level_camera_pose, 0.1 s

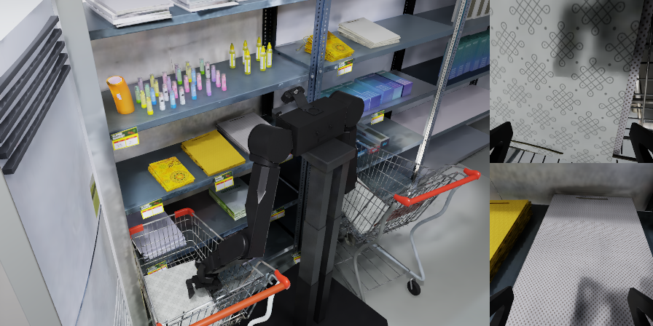R 132 1092 1872, -60 37 71, 76 1 65, 99. L -188 1510 1210, -27 96 -5, 87 26 41, 99. Camera 1214, 0 56 83, 100 0 0
R533773718440537571576501565099 L453878553473596495587526541099

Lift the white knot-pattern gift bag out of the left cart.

L455886551475596493588526541099
